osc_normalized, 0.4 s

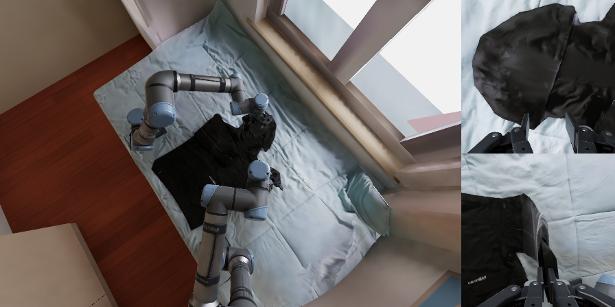R 356 -284 405, -4 -25 -97, -14 -96 26, 10. L 618 101 171, 2 5 -100, -95 -32 -3, 50. Camera 247 -220 1318, 11 18 -98, 86 -52 0

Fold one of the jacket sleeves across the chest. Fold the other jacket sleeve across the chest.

[0.102, 0.707, -0.232, 0.065, -0.012, 0.004, 1.00, 0.375, 0.233, -0.072, -0.033, 0.022, -0.209, -0.14]
